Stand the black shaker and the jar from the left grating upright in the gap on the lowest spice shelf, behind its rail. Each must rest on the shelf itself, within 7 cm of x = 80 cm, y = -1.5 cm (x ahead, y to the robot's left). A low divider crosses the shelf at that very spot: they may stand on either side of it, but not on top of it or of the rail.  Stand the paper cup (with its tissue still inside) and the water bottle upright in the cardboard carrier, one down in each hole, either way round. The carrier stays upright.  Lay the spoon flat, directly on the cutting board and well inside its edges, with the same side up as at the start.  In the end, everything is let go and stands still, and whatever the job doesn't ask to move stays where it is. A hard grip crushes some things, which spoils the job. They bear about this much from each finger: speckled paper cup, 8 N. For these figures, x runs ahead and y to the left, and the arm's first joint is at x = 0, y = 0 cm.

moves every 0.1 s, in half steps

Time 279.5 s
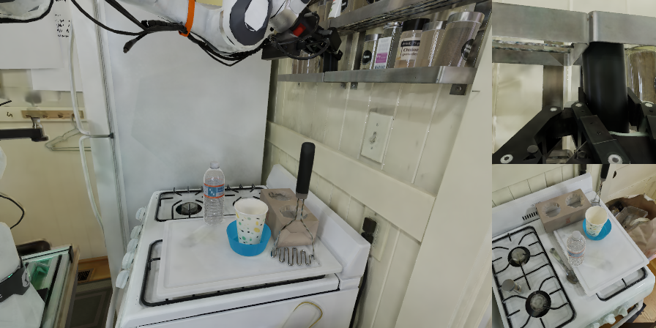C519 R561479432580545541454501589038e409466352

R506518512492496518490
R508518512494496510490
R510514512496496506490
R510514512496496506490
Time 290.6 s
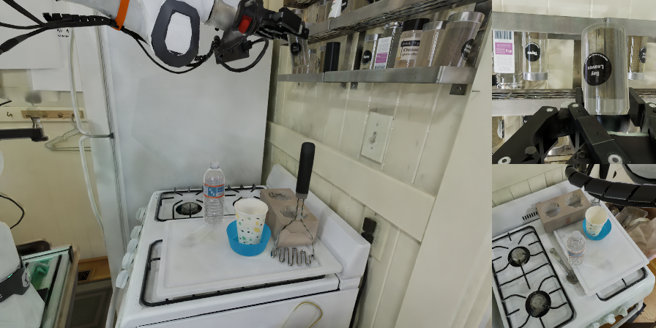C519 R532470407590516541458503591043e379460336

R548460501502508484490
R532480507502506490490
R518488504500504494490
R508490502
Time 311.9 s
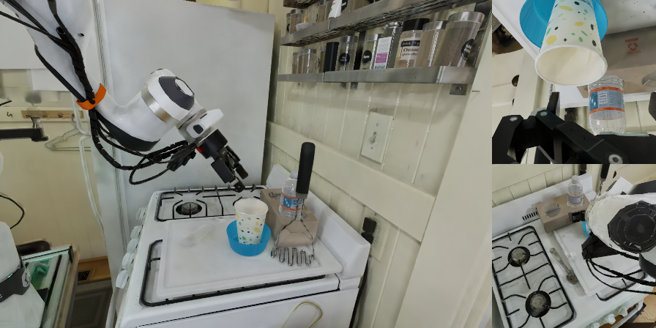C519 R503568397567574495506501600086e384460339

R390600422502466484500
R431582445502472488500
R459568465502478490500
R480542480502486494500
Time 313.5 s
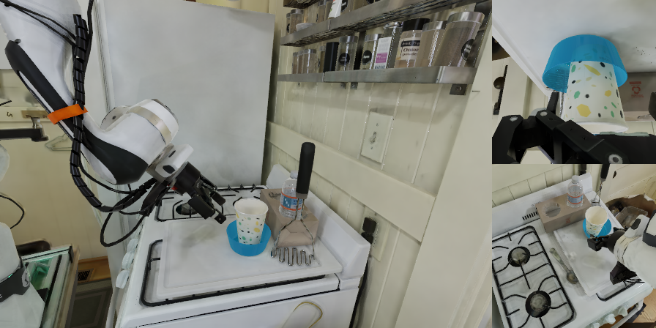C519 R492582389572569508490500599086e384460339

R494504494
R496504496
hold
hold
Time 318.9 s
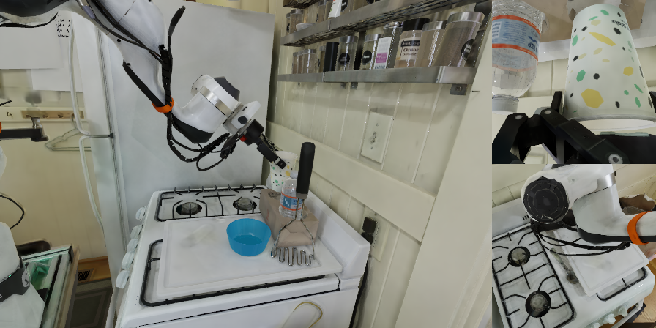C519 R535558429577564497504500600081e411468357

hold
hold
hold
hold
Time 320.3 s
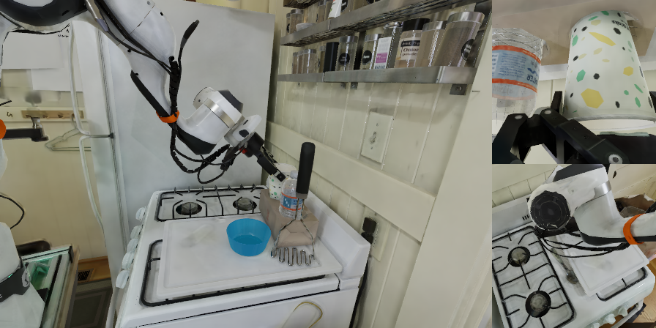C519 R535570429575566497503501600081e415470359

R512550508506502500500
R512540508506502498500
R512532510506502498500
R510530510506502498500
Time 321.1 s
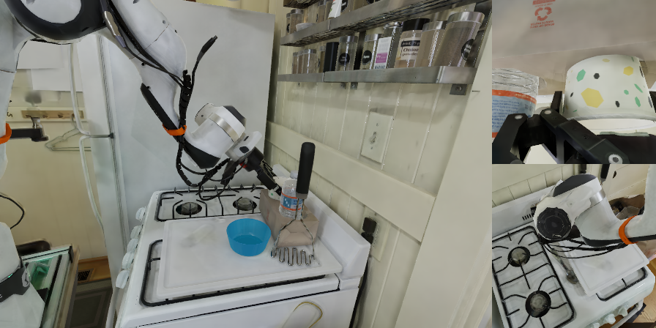C519 R535581429574567498502501600081e421474361

R508514508506504498500
R506518508506502498500
R506518508506502498500
R508512506504502498500
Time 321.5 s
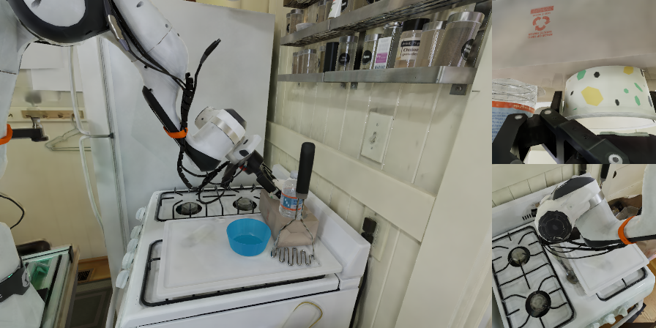C519 R535583429574567498503500600081e422474362

R508506506504502498500
R508502506504502496500
R508498506504502496500
R508498506506504498500
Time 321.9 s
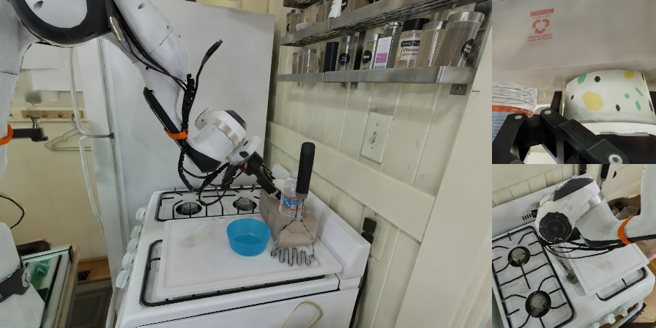C519 R535584429574567498502500600081e422475362

R506498506506504498500
R506500506
R504500506
R502500506
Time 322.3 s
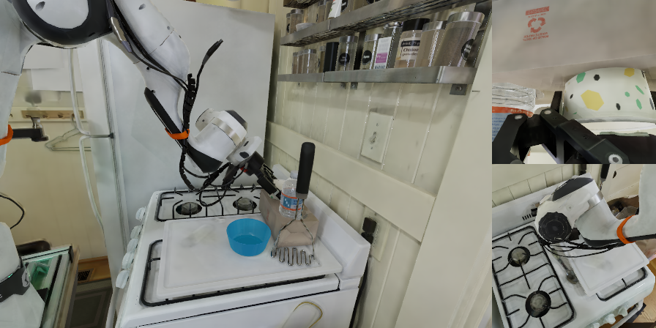C519 R536584429575566498504498600081e422475363

R500500504
hold
hold
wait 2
R498500500498500500505
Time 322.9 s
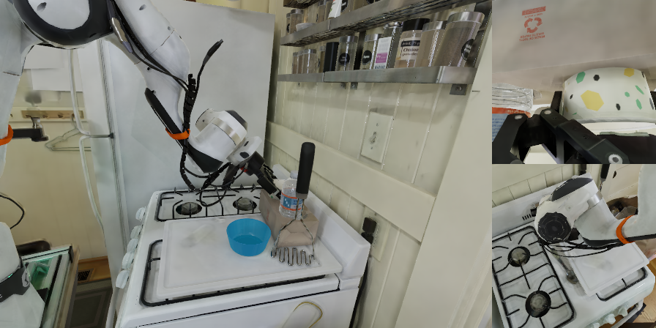C519 R536584430575566499504498600082e422475363

R496500500498500500505
R494500500
R492500498
R474500499
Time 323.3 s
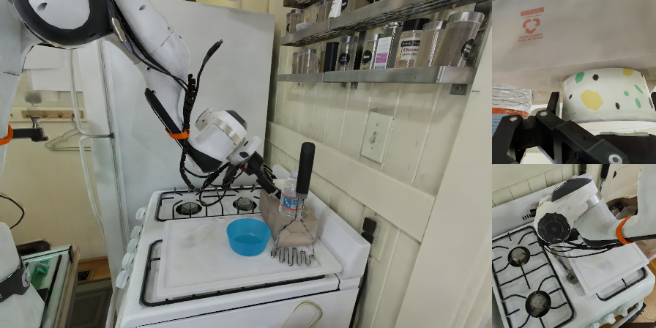C519 R536584430575566499504498600086e422475363

R456500497
R428494495
R404484492
R378466488496500502500
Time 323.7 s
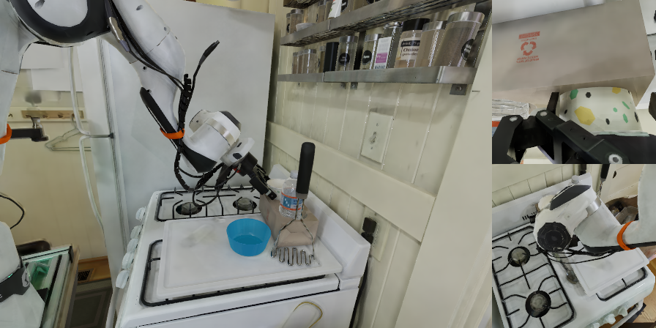C519 R530586432574567500503497600086e420474364

R360452487494500506500
R344458487488496522460
R336468487483490536460
R348488487475484546460
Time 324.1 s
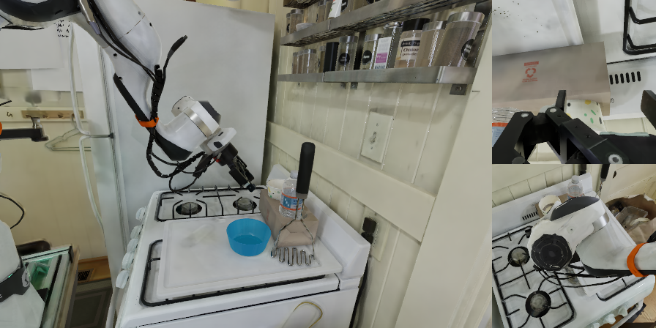C519 R509581437565576502498498600070e409468360

R364506487473480551460
R384526482471478553460
R398540478469476555461
R409550474467476555471
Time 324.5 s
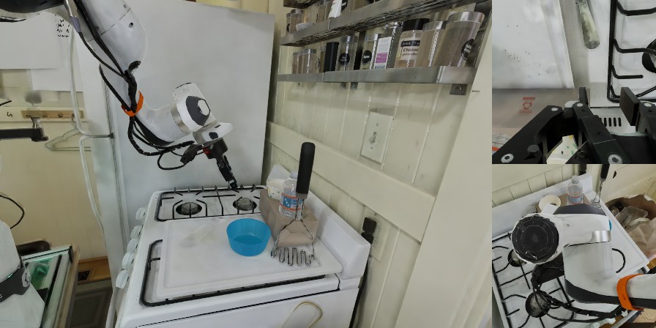C519 R494584438544590500487507599032e405466359

R417554474465474555480
R431566473465474557490
R444576475465474557500
R460580479469478551500
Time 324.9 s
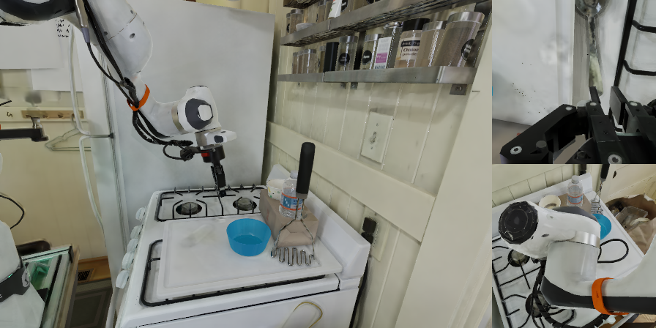C519 R485593435523597489473518595016e408468361

R470578483475482542500
R478554488483488532500
R478530494488492524500
R478508496492496518500
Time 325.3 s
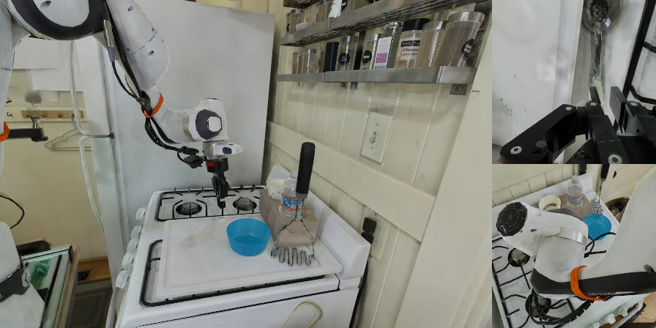C519 R485602434513598482466521592016e415472365

R476498494494498514500
R474494493496498512500
R474494491496498512500
R478496490496498510500
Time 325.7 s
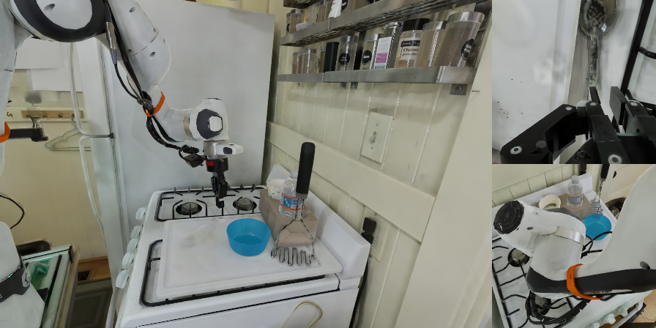C519 R483602434510598482464521591016e416473365

R486496490496498506500
R492496492
R496498494
R498498496
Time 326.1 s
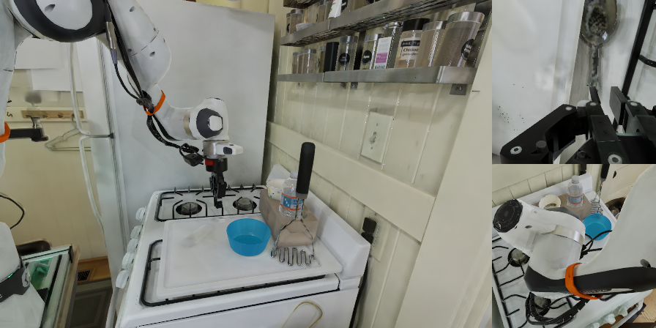C519 R482601433507598480463521591016e416473365

R500496498
hold
hold
hold
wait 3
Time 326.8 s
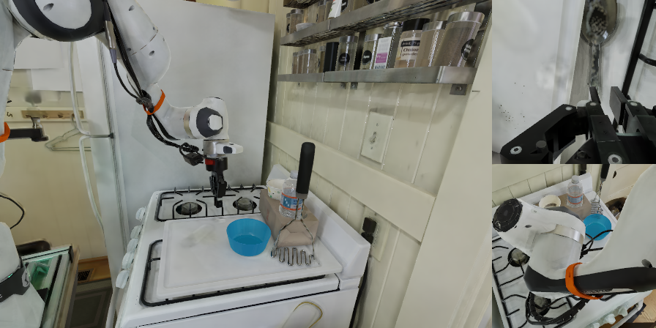C519 R482601433508598480463521591016e416472365

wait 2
R500520494502500500500
R502536488504498502500
R504548488
R508554492506498500500
R512546500506498498500
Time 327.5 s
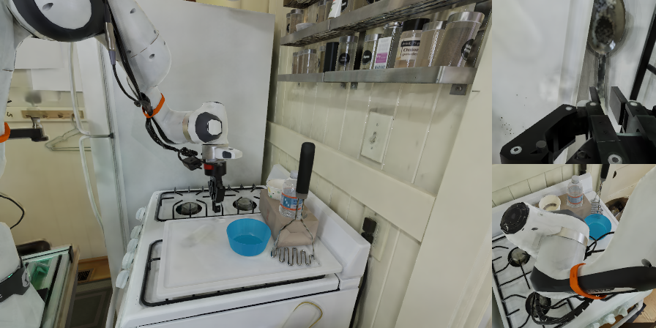C519 R481605430506598480463521591016e416473365

R514546504506498498500
R516542506504498498500
R516540506504496496500
R518538508504496496500
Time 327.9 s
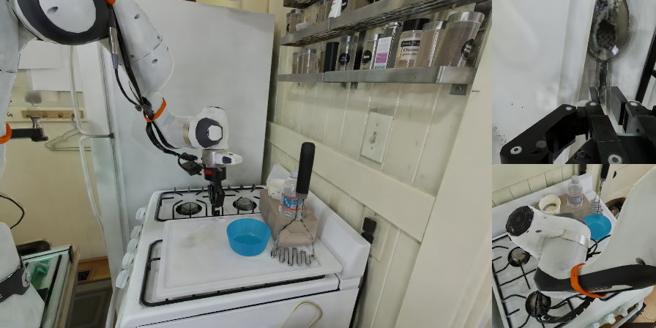C519 R480608429505598480463520591016e418474365

R518538508504496496500
R518536508504496494500
R520536508504496494500
R518534506504498494500
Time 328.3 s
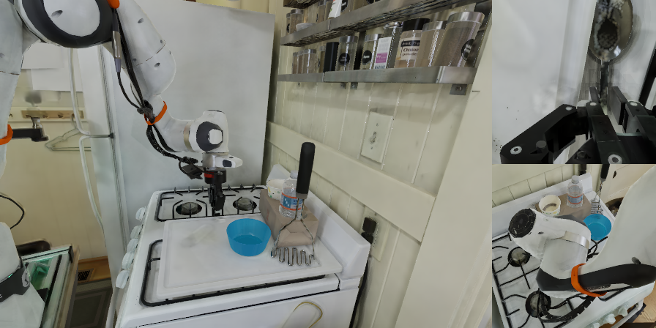C519 R481611429505598481463520591016e419475366

R518530508504498494500
R516526508504498494500
R516522510504498494500
R516520510504498494500
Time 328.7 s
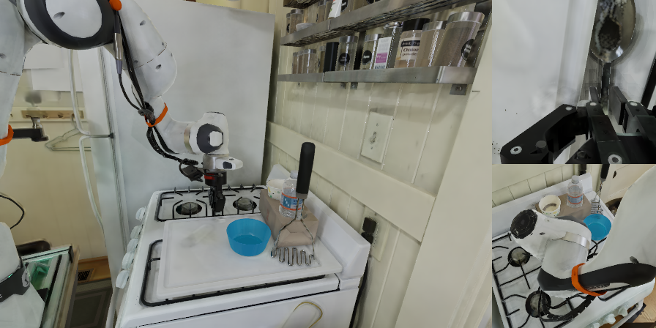C519 R481612429505598481462520591016e420475366

R516520510504498494500
R516520510504498494500
R512518508
R506514506
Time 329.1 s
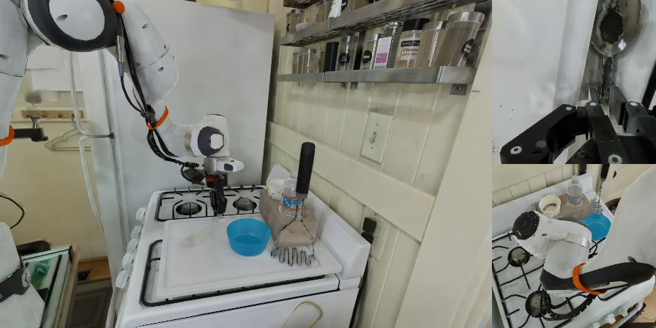C519 R482614430507598482461519590016e421476366

R502506504
R500502504
hold
hold
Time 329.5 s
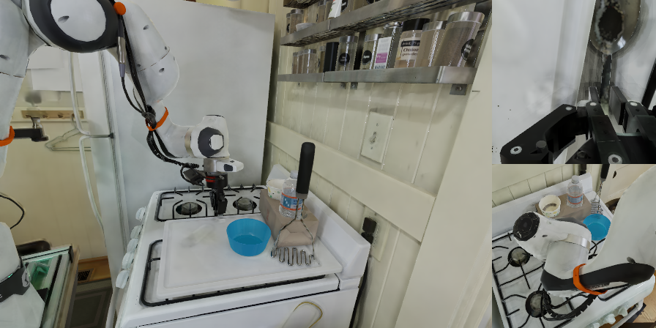C519 R483614430507598483462519591016e421476367

hold
hold
R498502502500500500483
R498502502500500500483
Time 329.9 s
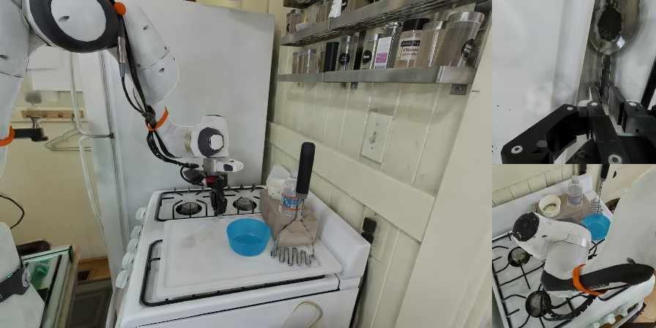C519 R483614430508598482462519591013e421476367

R498502500500500500485
R500502500500500502489
R498502506500516502489
R496502514500532502489
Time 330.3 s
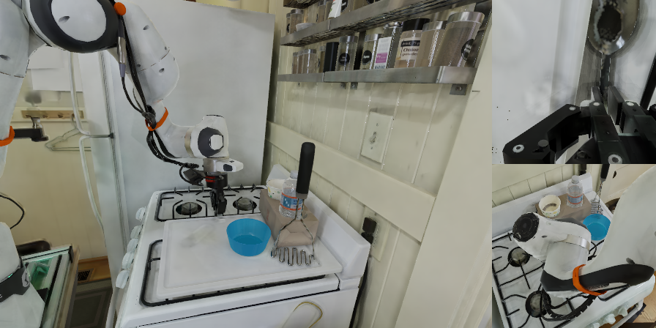C519 R483614430508598482465519592011e421476367

R494502516500534502490
R492502516498532504490
R492498510498522506490
R492492506496514506490
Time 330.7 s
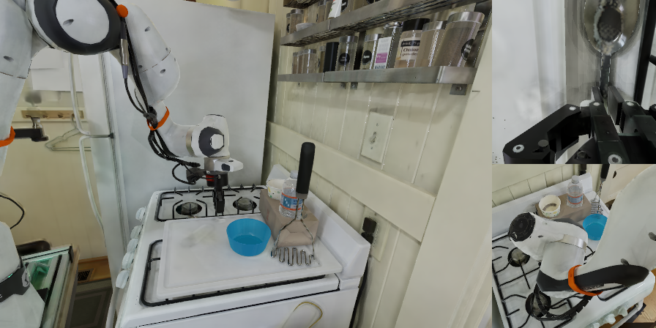C519 R483614432507598483477519596011e421477368

R494470502496508506490
R494448500496506506490
R496412496496504506490
R496380490498502506490
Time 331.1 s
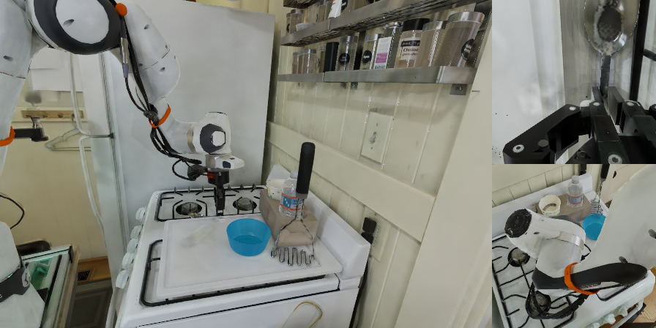C519 R484611433506598482481519596011e420476368

R499376454498500506490
R500384420498498506490
R504418384498498506490
R503450358498498506490
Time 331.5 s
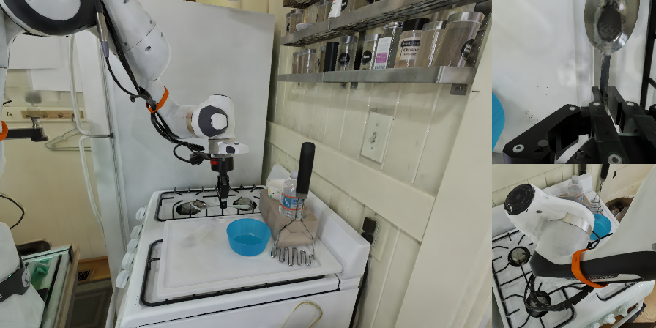C519 R487599428506598482481519596011e415471363

R499480358498498506490
R498496374500496506490
R492510412502496504490
R489516442504496504490
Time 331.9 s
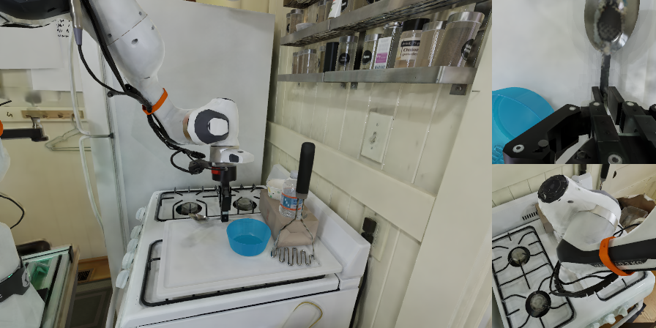C519 R489600408504598480482521596011e412468357

R487514470504496502490
R490510484
R494506490
R498504490
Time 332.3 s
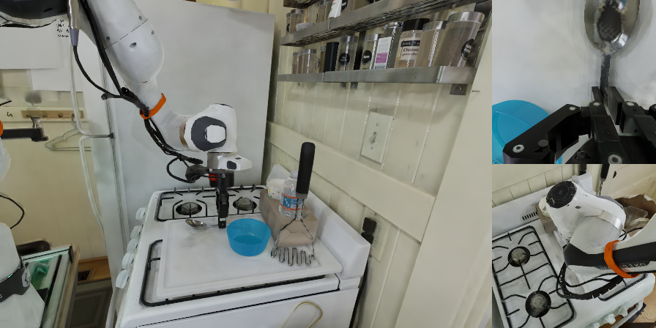C519 R488604407504598481482519596011e412468357

R500500490
R500496490
R500496490
R500496490
R500496490
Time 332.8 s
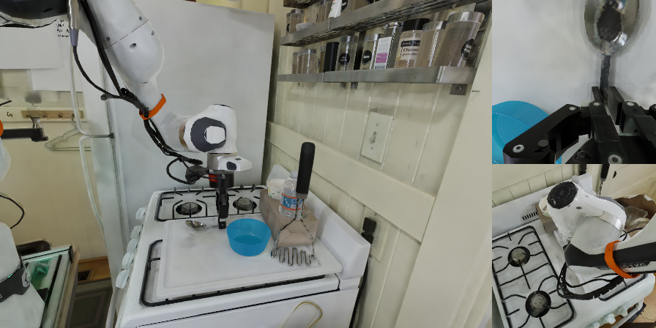C519 R488604406504598481481519596011e412468357

R500496490
R498496494
R496496496
R494496498
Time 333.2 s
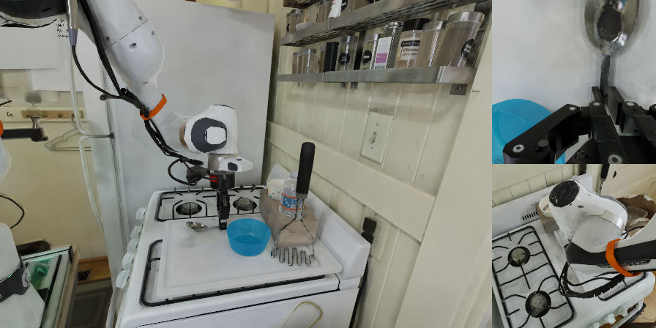C519 R488604406504598481480519596011e412468356

R494496500
R494496500
R496496500
R498496500
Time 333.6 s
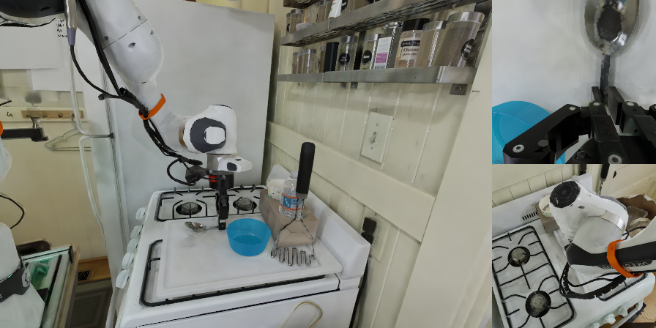C519 R488604405504598481480519596011e412468356

R500496500
R502496502
R502496502
R502496502
R502496502
hold
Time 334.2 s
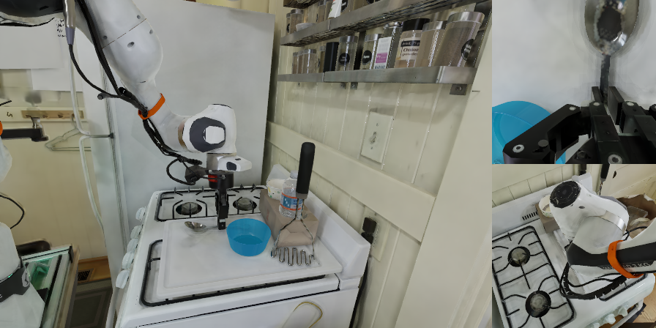C519 R488604405504598482480519596011e411468356

hold
hold
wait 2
R500498500498500502514
R500494500498500502509
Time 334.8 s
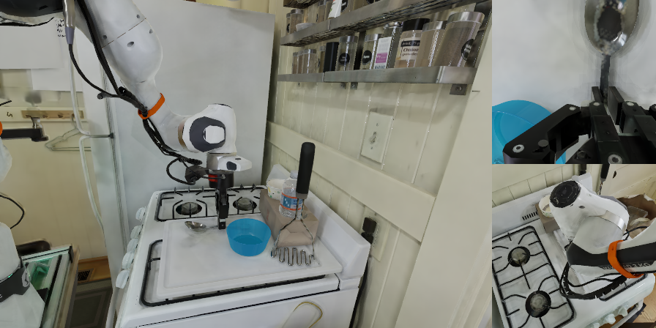C519 R488603405504598482480519596015e411467356

R500488502498500502509
R500480504
R496460506498500502540
R490442506498500502540
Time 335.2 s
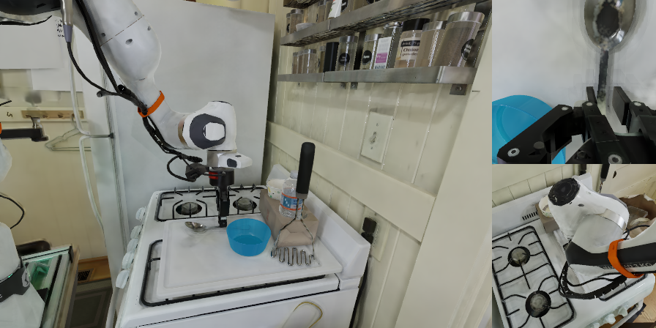C519 R488601406505598482480519596027e409467355

R474412503498500504540
R460390495498500504540
R448376489500500504540
R442372485500500502537
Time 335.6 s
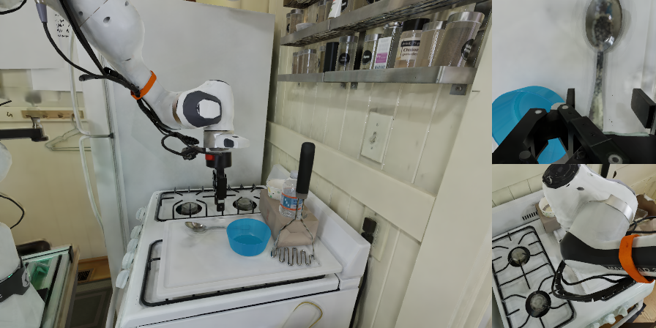C519 R485586407505598481480519596062e400463352

R444396483500500502528
R450422483498500502519
R462460489498500504510
R472486493
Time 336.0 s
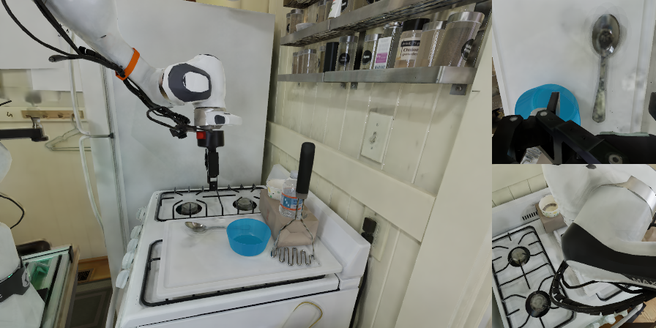C519 R480573405506598481480520596086e390461348

R480502498
R484506500500500506500
R486506500
R486504502
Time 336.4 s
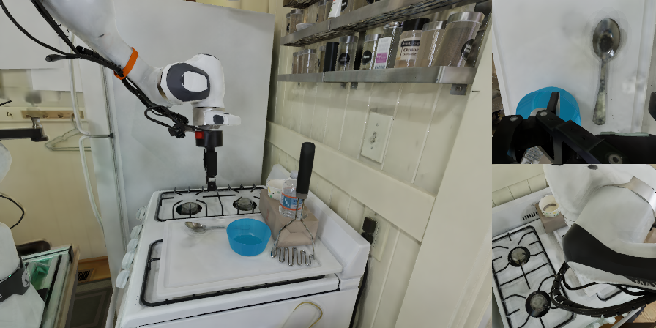C519 R479573404505598481480520596086e389461347

R488502502
R492502502
hold
hold
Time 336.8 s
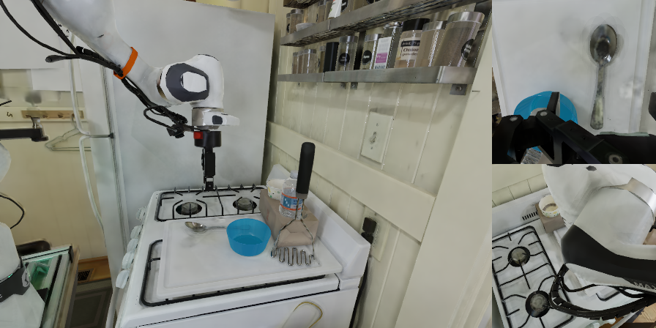C519 R477573405504598481480520596086e389461347

hold
hold
hold
hold
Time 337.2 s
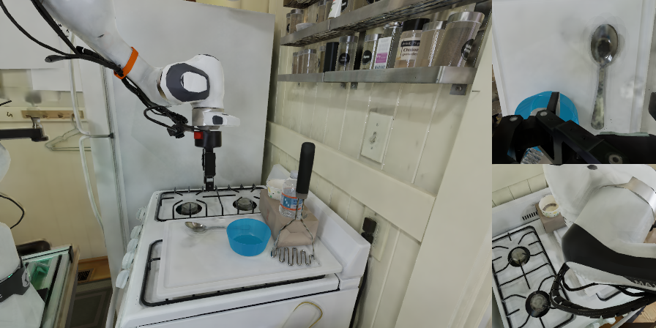C519 R478573404504598481480519596086e389461347

hold
hold
hold
hold
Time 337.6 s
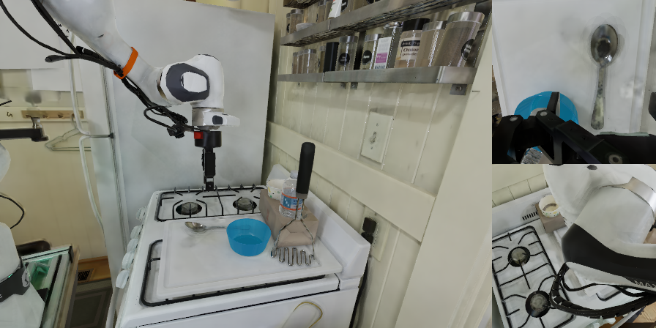C519 R477573405504598481480519596086e389461347

hold
hold
hold
hold
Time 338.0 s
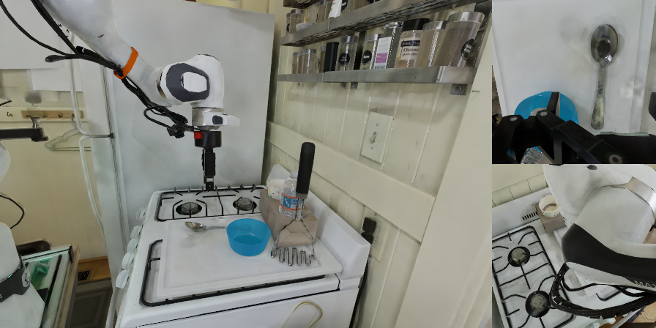C519 R477573405504598481480519596086e389461347

hold
hold
hold
hold
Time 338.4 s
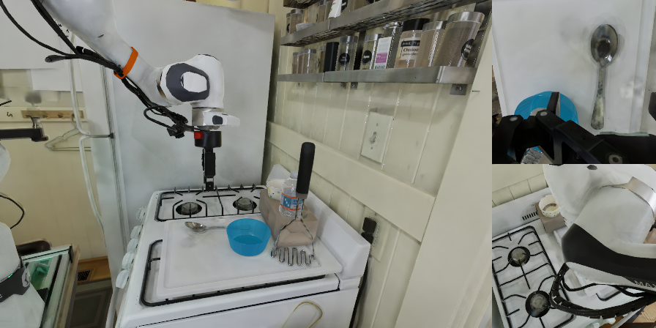C519 R477573405504598481480519596086e389461347

done
